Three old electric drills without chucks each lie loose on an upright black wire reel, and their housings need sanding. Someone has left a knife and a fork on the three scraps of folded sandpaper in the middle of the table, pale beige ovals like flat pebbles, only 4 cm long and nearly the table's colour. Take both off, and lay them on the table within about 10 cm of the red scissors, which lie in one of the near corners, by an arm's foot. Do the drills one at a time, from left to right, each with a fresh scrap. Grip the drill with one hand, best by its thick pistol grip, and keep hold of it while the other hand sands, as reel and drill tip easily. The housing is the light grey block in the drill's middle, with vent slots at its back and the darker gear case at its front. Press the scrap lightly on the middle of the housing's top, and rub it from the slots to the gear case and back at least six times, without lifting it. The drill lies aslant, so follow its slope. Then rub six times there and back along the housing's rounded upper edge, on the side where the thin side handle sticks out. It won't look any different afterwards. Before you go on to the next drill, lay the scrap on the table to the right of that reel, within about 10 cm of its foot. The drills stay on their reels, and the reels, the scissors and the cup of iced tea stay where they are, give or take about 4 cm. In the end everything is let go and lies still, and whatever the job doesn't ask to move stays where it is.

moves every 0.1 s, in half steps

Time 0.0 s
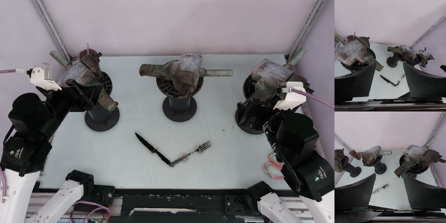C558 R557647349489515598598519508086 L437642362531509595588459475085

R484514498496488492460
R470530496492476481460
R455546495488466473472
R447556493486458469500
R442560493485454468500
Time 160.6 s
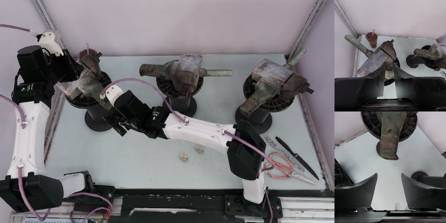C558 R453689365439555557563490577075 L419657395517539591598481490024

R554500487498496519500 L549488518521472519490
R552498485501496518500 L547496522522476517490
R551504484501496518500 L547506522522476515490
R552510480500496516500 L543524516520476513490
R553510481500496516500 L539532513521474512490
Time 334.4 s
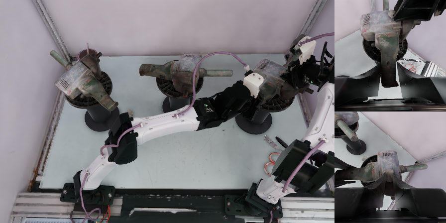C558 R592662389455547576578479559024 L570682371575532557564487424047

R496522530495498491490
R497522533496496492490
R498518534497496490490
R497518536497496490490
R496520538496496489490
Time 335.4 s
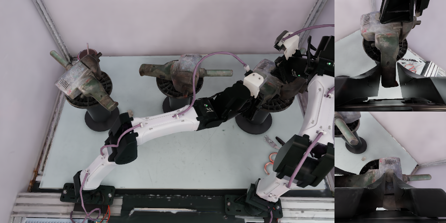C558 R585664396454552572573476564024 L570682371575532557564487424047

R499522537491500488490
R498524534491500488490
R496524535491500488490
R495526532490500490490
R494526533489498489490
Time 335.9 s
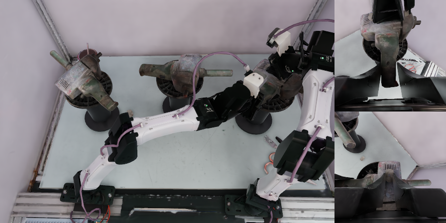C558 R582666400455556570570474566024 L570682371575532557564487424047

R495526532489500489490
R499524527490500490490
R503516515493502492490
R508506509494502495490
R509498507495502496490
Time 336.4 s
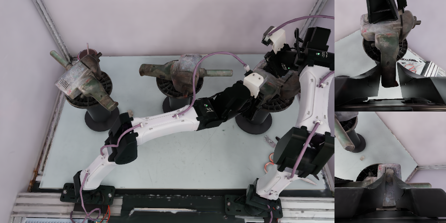C558 R581666401456559568569474567024 L570682371575532557564487424047

R509490505
R509486505
R511492506
R511500509
R511508511
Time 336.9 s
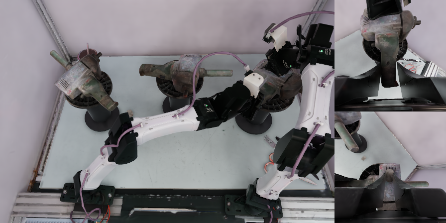C558 R580663400456559567569475568024 L570682371575532557564487424047

R510510513
R512508514
R512508514
R509504507
R505498504
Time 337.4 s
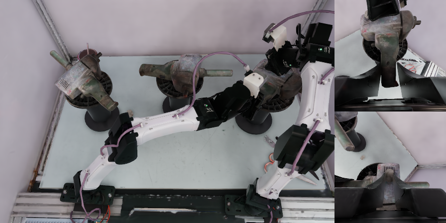C558 R582665402457561567569475568024 L570682371575532557564487424047

R502494501
R500496500
hold
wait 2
R504488501497506510490
R510476500493514522490
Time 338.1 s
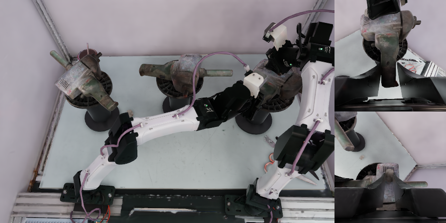C558 R582663402457560567570475567024 L570682371575532557564487424047

R516472502488520531490
R518478499485524539490
R514488496481524544490
R509494495480524548490
R508494496480524548490
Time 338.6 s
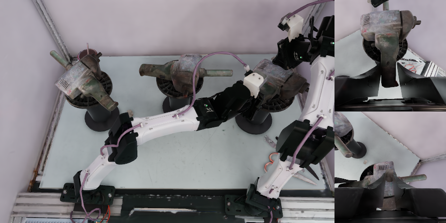C558 R588659403458558570582491556024 L570682371575532557564487424047

R510494497482526549490
R511494499483526548490
R511496499483526548490
R513496500483524548490
R513498500486524547490
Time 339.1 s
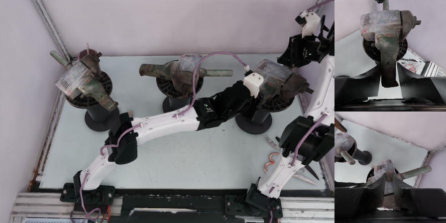C558 R593659403458555572590516541024 L570682371575532557564487424047

R506498499489516537490
R503498500490514535490
R502500504492512532490
R508502506491514534490
R508504506495512526490
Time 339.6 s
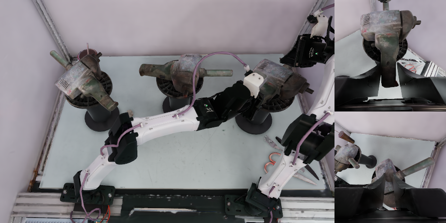C558 R596660403457553573590533529024 L570682371575532557564487424047

R505510507498506519490
R498510506500502513490
R495510503500500510490
R495504503501500508490
R496498502502498507490
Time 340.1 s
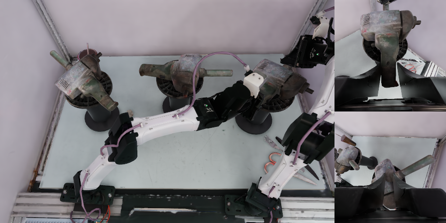C558 R597661403457552574589537527024 L570682371575532557564487424047

R496500502502498507490
R494500501502498507490
R496500502502498507490
hold
R498496499
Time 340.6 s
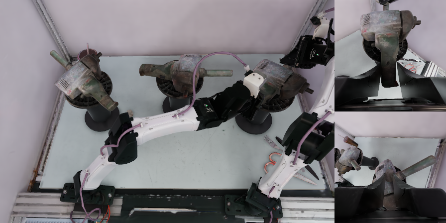C558 R597661404455550574588539528024 L570682371575532557564487424047

hold
hold
hold
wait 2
R498504493
R499510489
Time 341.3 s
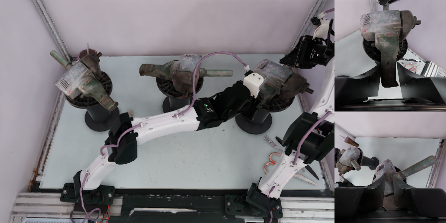C558 R596662404454550574587540528024 L570682371575532557564487424047

R497514485
R496508482
R498506480504498495490
R497512478
R490514484
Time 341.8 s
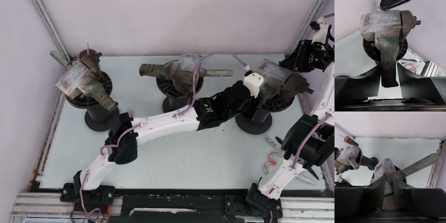C558 R596664402454547575588538530024 L570682371575532557564487424047

R485516490494496501490
R480516497492496501490
R478518503490496503490
R474520507490494503490
R469520514492494504490
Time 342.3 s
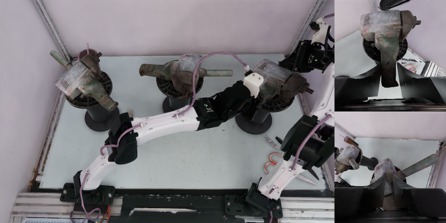C558 R596664402454547576588537530024 L570682371575532557564487424047

R465522518492492504490
R467522520492494504490
R473524522492494504490
R475526526492494504490
R476528527492494504490
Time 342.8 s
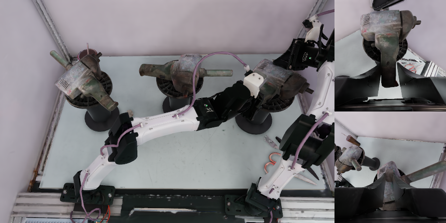C558 R591664405451546574586538534024 L570682371575532557564487424047

R478528528492496504490
R486526517492498504490
R495522506490500503490
R504520495492502501490
R509520489490502500490
R514520486490504500490
R516518480490504500490
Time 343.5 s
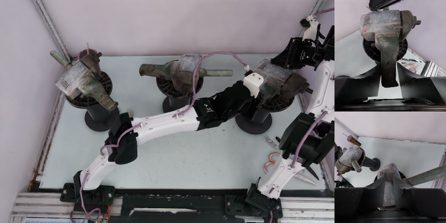C558 R590664406450545574585538535024 L570682371575532557564487424047

R520518475488506499490
R522516469488506499490
R520516468490506497490
R520514465488506496490
R520514462488508496490
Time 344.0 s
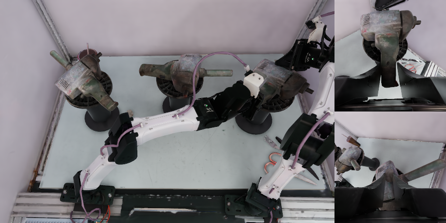C558 R593664404451545575586539533024 L570682371575532557564487424047

R517514462488508496490
R517514462487508494490
R520514462487508494490
R523514462485508496490
R523514462485510496490
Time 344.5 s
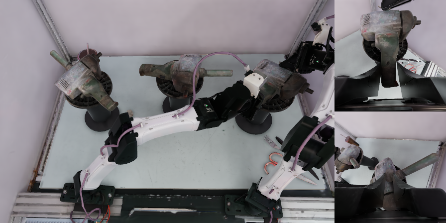C558 R597664401453545576587538531024 L570682371575532557564487424047

R522512459487510494490
R522510459487510494490
R521510458487510494490
R519512459485508496490
R518512461487508494490
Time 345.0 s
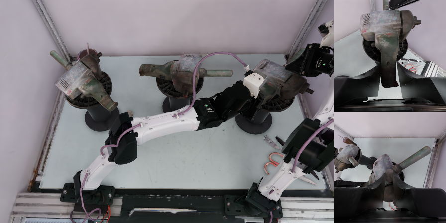C558 R601663397457547577589537527024 L570682371575532557564487424047

R520512462487508494490
R521510461487508494490
R520510462487508494490
R507510472487506494490
R498512483487504497490
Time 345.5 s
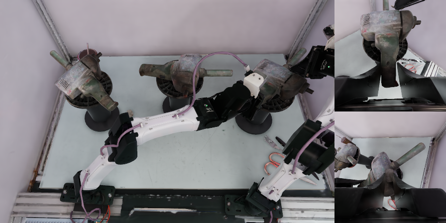C558 R604663395459547578590536525024 L570682371575532557564487424047

R488512493487500497490
R483514499488500499490
R480514502488498499490
R477516507489498501490
R470518512489496501490
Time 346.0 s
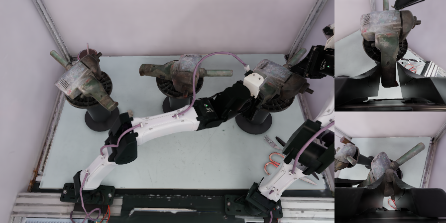C558 R603663395460548578590535525024 L570682371575532557564487424047

R465518516490494503490
R462520519489492504490
R465520521489494504490
R474522520491496505490
R478524521491496505490
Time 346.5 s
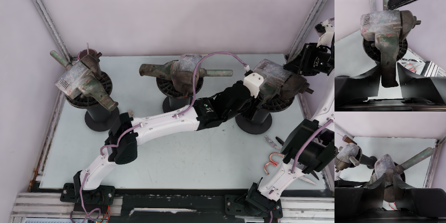C558 R598662398456548576589536529024 L570682371575532557564487424047

R479524524491496505490
R480526525492496504490
R478526528492496504490
R475526529492494504490
R475526529492494504490
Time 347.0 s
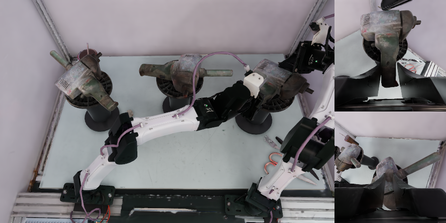C558 R595663400454547575588537531024 L570682371575532557564487424047

R478526528492496504490
R476526530492496504490
R476526530492494504490
R476526530492494504490
R476526530492496504490
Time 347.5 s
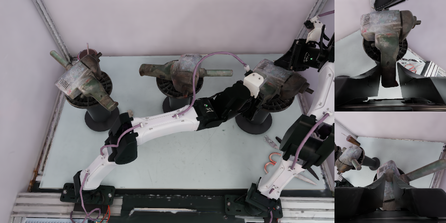C558 R592664404451546574586538534024 L570682371575532557564487424047

R474526530492496504490
R473526527493496502490
R488524516492498501490
R501522506492500501490
R511520496490504500490
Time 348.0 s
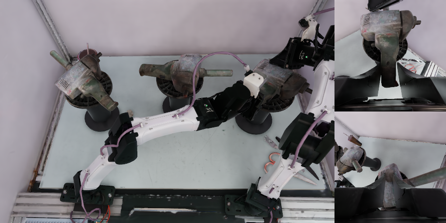C558 R589664406449545573585539536024 L570682371575532557564487424047

R516520490491504498490
R518518486491506498490
R523518480490506497490
R525518474490508497490
R525516471490508497490
R523516467488508496490
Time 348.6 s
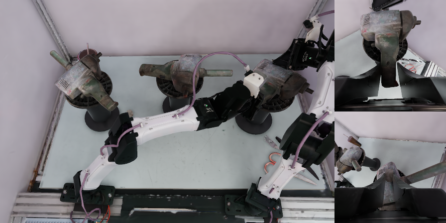C558 R592664405450545574585539534024 L570682371575532557564487424047

R523514465488508496490
R523514465487508494490
R520514465488508493490
R518514464488508493490
R520512462487508494490
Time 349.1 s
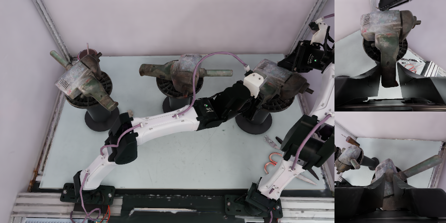C558 R595664403452546575587539532024 L570682371575532557564487424047

R521512461487508494490
R523512462487508494490
R520512462487508494490
R521510461487510494490
R522508459488510493490
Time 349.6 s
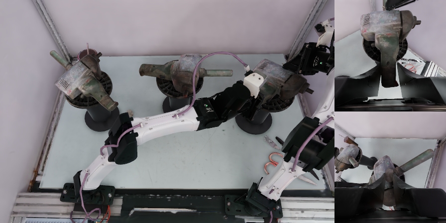C558 R599663399455546576588538529024 L570682371575532557564487424047

R522508459487510494490
R519510459487508494490
R520510462487508494490
R520510462487508494490
R520508462487508494490
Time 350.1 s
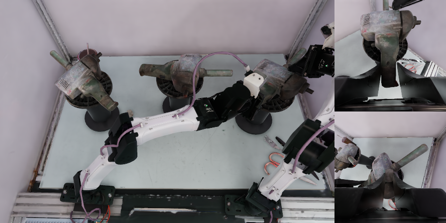C558 R602663396458547577589537526024 L570682371575532557563487424047

R509508472488506496490
R499510482488504496490
R489512491490502497490
R484512498490500497490
R482514501488500499490
R476516504490498500490
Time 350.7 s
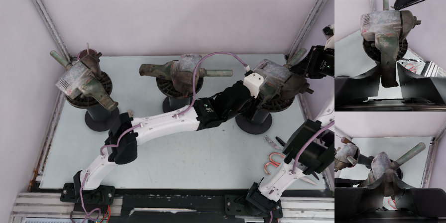C558 R603663395459548578590536525024 L570682371575532557563487424047

R471516510489496501490
R468518515490494503490
R468518518490494503490
R471520520490494503490
R475522521492496504490
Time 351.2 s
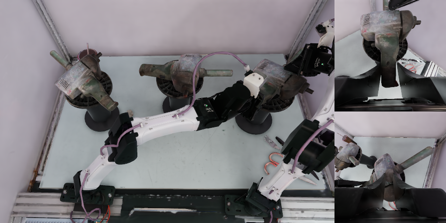C558 R599662397456548576589536529024 L570682371575532557564487424047

R480522522492496504490
R481524524492496504490
R480524525492496504490
R481526528492496504490
R476526530492496504490
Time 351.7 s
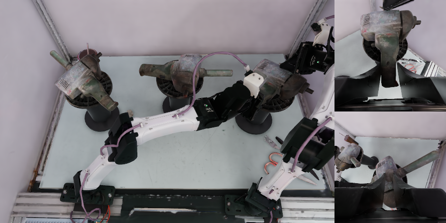C558 R596663400454547575588537531024 L570682371575532557564487424047

R476526530492496504490
R476526530492496504490
R478526528492496504490
R479526529493496502490
R476526530493496502490
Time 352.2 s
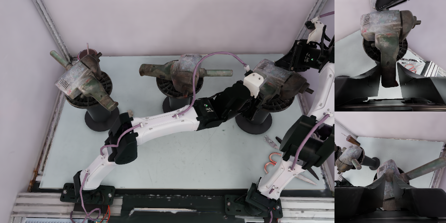C558 R592664403451546574586538533024 L570682371575532557564487424047

R476526530493496502490
R476526530493496502490
R481526528493496502490
R492524517492498501490
R501522506492502501490
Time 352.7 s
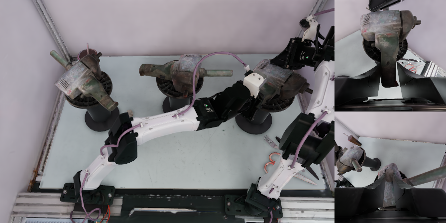C558 R589664406449545573585539536024 L570682371575532557564487424047

R507520498490502500490
R512518491490504500490
R517518485490506497490
R518518481488506499490
R524516476488508499490
R528516471490508497490
R528516468488508496490
R522514466489508494490
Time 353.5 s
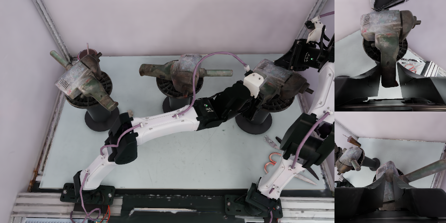C558 R593664405450545574586540533024 L570682371575532557564487424047

R520512465489508494490
R518512464488508493490
R521512463487508494490
R520512465487508494490
R521512463487508494490
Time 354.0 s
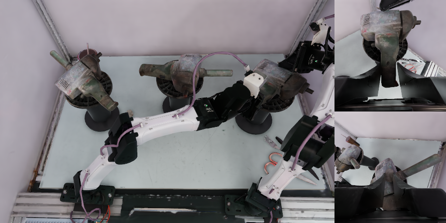C558 R596664402453545575587538531024 L570682371575532557563487424047

R524510460488510493490
R524508460488510493490
R522508459487510494490
R520510462487508494490
R518510464487508494490
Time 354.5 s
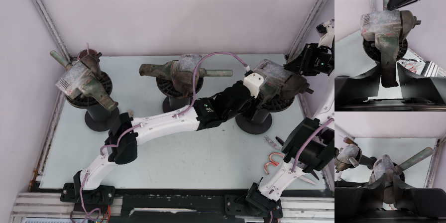C558 R600663398456547577588538528024 L570682371575532557563487424047

R520510462487508494490
R524506460488510493490
R525506459488510493490
R521506461487510494490
R507508472488506496490
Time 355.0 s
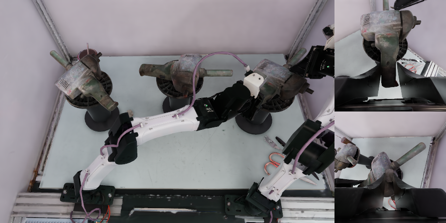C558 R604663395459548578590536524024 L570682371575532557563487424047

R494510485488502496490
R487510494490498497490
R481512498490498497490
R479512504490498500490
R474514507490496500490
R469516514490494500490
R465516516490492503490
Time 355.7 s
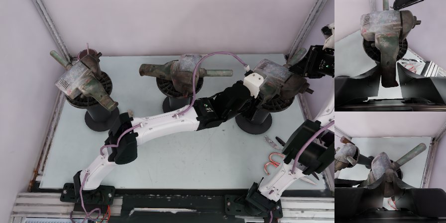C558 R603663395460548578590535525024 L570682371575532557563487424047

R465518518490492503490
R470518519491494505490
R474520523491496505490
R477522523491496505490
R477522525492496504490
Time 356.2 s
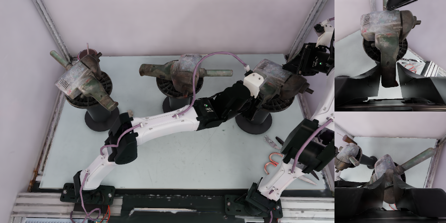C558 R598663398456548576589536529024 L570682371575532557564487424047

R477522525492496504490
R476524527492494504490
R476524527492494504490
R475524529492494504490
R473524527492494504490
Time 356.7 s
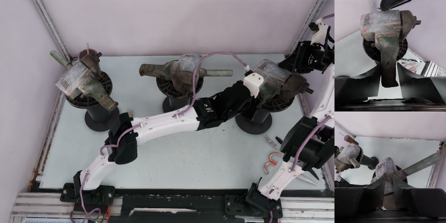C558 R595664401453547575587537532024 L570682371575532557564487424047

R472524529492494504490
R472524529493496505490
R472524529492496507490
R472524529493496505490
R476524527492496504490
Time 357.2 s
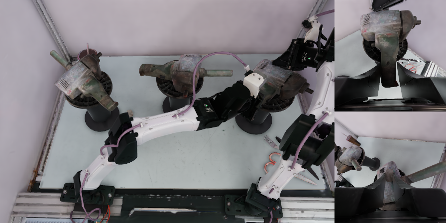C558 R590664405450546574586538534024 L570682371575532557564487424047

R479524527492496504490
R490522515493498502490
R498520506492500501490
R505518497492502501490
R510518490491502498490
R514518486491504498490
R516516480491504498490
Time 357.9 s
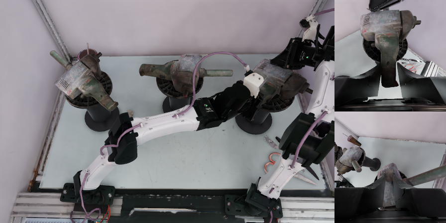C558 R590665406449545573585539535024 L570682371575532557563487424047

R521516476490506497490
R524514470490506497490
R523514467490506497490
R520512465488506496490
R521512463488508496490
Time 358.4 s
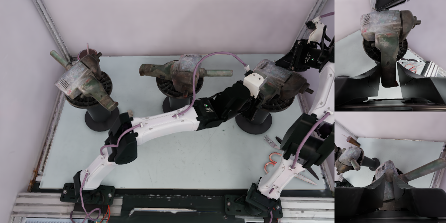C558 R594665404451545574586539533024 L570682371575532557563487424047

R517512462489508494490
R517510462489508494490
R518510464488508493490
R521512463487508494490
R520512465487508494490
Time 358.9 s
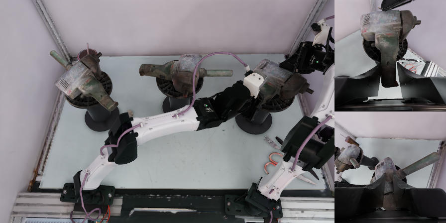C558 R596664401453546576587538531024 L570682371575532557563487424047

R523510462487508494490
R525508461488510493490
R525508459487510494490
R522506459487510494490
R522506459487510494490
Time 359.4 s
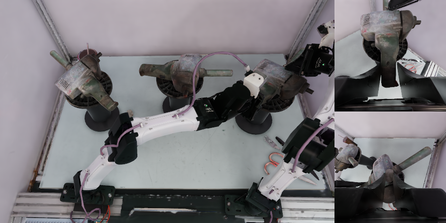C558 R601663398457547577589537528024 L570682371575532557563487424047

R521506461487510494490
R519506459487510494490
R519506459487508494490
R508508471487506494490
R496510482488502496490
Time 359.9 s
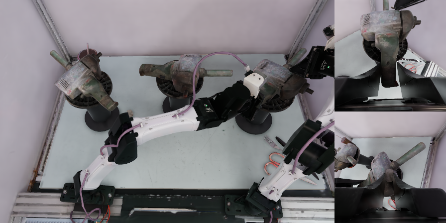C558 R604663395459547578590536525024 L570682371575532557563487424047

R488510493488500496490
R484512498490498497490
R480512502488498499490
R475514506490496500490
R470514512489496501490
